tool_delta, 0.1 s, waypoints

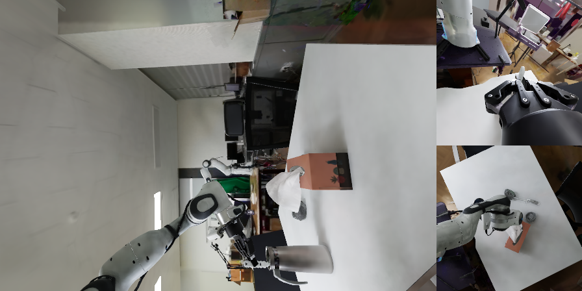R 786 72 207, -2 51 86, 90 -36 23, 10. Camera 368, 95 -7 -32, 8 100 0

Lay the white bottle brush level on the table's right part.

R500498501500500500490
